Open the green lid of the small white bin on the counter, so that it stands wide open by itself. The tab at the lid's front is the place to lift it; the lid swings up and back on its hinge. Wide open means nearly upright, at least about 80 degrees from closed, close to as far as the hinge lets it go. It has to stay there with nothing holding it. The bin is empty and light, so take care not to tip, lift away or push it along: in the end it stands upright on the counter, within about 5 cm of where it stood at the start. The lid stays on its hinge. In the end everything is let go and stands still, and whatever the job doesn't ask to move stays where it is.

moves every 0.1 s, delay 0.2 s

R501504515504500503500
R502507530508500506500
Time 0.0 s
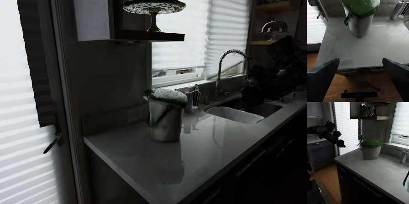C516 R576545404454566560580502560085

R503510544512499509500
R502512551514499510500
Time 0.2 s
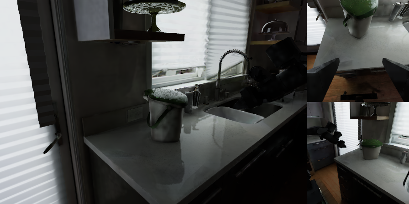C516 R577546408453563562580502560085

R504513554514499510500
R504512554513499510500
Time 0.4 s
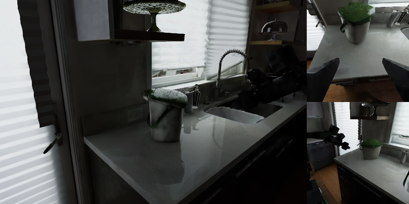C516 R578549417448554567580502560085

R503512554513499509500
R502513554512499509500
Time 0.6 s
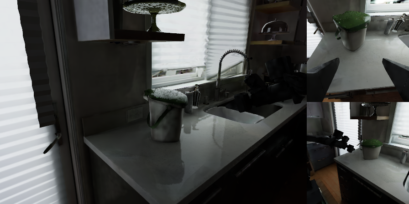C516 R579552428445543571580502560085

R501512554511499509500
R501511554511499509500
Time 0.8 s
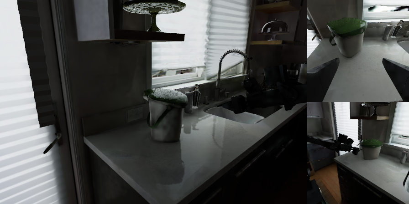C516 R579555439442533574579502561085

R499512555511499508500
R497512554510499507500
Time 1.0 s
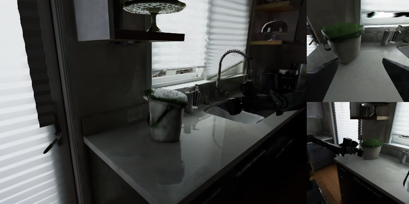C516 R580558450440524576579502561085

R494511554509499507500
R492511554509500506500
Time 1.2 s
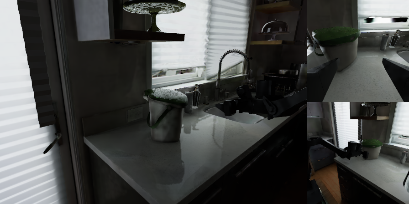C516 R580561461439515577579502562085

R486512552508500506500
R482512551507499506500
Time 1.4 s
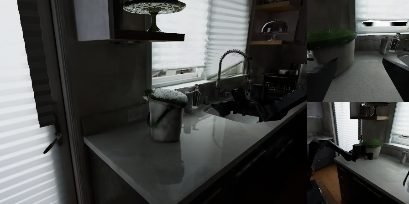C516 R578564472438508578578502562085

R476511545505499503500
R474510540
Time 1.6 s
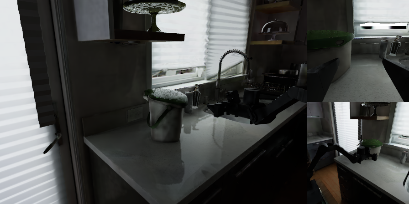C516 R575568482438501578578502562085

R475508529
R478506520
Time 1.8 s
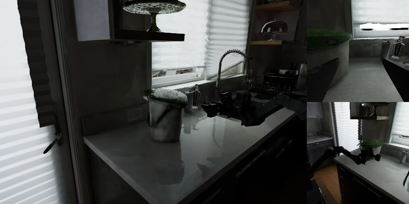C516 R571571491437498578578502563085

R488504510
R496499504
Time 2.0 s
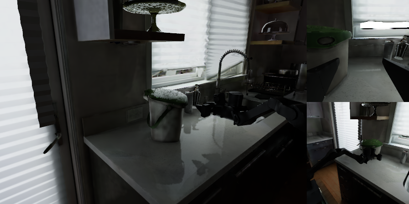C516 R565573496437498578578502563085

hold
hold
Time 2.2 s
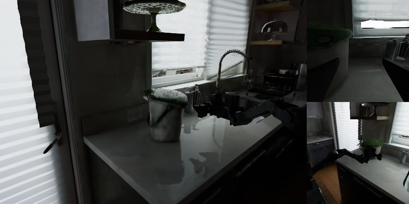C516 R563573498437499578578502563085

hold
hold
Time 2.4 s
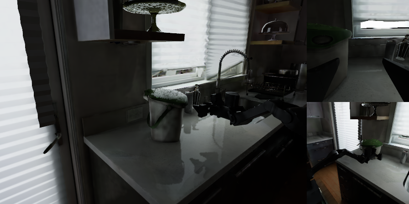C516 R563573498437498578578502563085

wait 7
R492500498500499500500
R484499496500497501500
R482498497500497500500
R483498498500497500500
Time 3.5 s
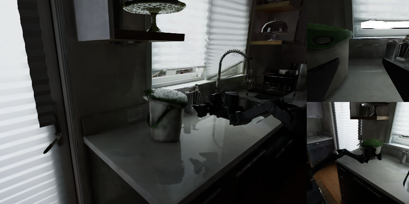C516 R562573498437498577577502563085

R486497499
R487496499
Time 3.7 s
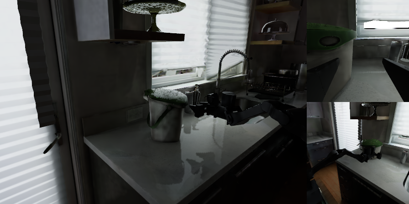C516 R558573497435498576576502565085

R493495500
R497491499
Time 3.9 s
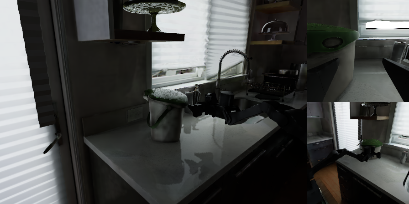C516 R555572497434498575575502566085

R502490500
R502488500
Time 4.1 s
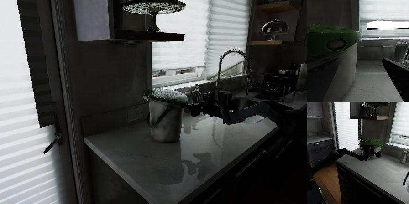C516 R553571497434498575575502566085

R503485500
R503485500
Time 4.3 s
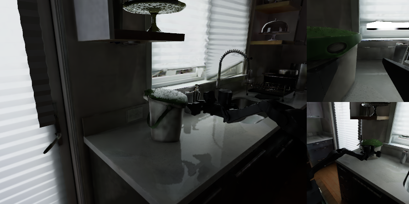C516 R554570497434498575575502566085

R502481499
R502480499
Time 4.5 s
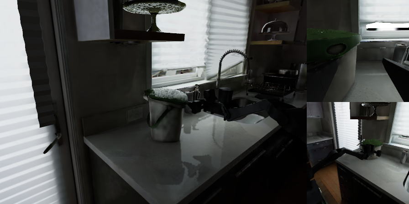C516 R554567497434499575575502566085

R500478498501499502500
R499475497502499505500
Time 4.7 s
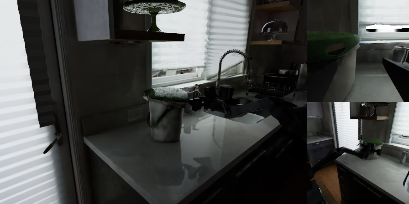C516 R554564497434499575575502566085

R493476492504497510500
R490479488506496513500
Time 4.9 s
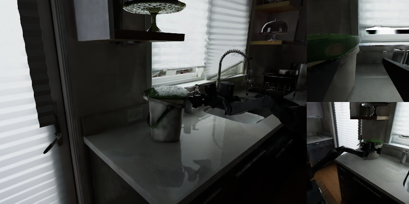C516 R554560497434497575575502566085

R487482483506496515500
R486487481505495515500
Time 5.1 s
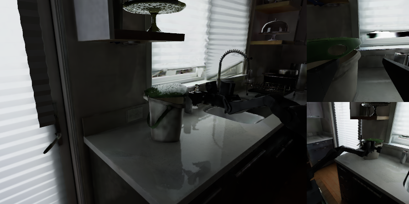C516 R553555496434489574574506567085

R486489478505494515500
R486488476504493515500
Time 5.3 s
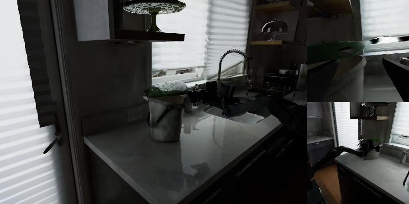C516 R550552492433480571571511570085

R487490475503493513500
R487491474503493512500
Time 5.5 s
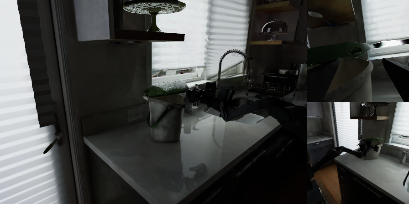C516 R547549488433470568567516573085

R489491475502495509500
R491491477502495507500
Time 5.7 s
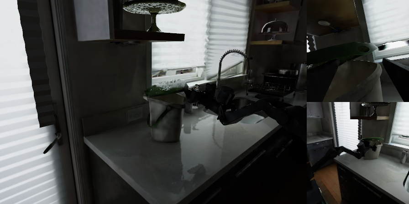C516 R545548483433463564562520576085

R503490487501500503500
R515490496500506499500
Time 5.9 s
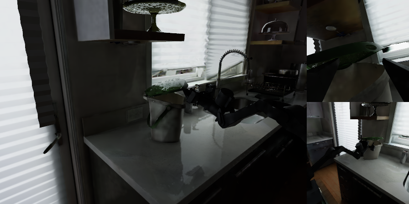C516 R542546478433458561558522578085

R515482501500508497500
R511475502500509497500
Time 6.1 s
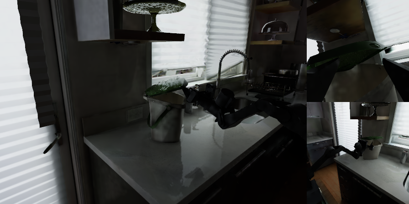C516 R543545476434457562558523578085

R501472501500506497500
R496471499500504498500
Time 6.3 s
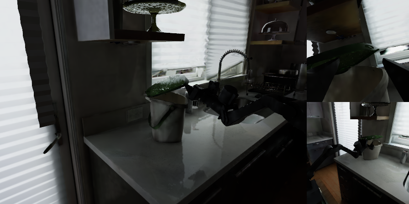C516 R546541477437459566563522574085

R492474498500503498500
R490477497
